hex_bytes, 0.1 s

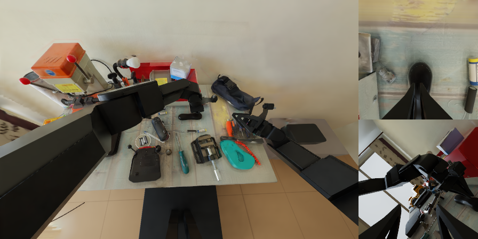R 251 410 249, -90 -23 37, 8 75 66, 49. L 113 546 360, 27 96 1, 5 0 -100, 7. Base. Camera 594, 1 87 49, 100 -1 0

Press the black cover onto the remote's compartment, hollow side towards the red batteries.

8008008008008008008098087F98048008197FAEF0800800800
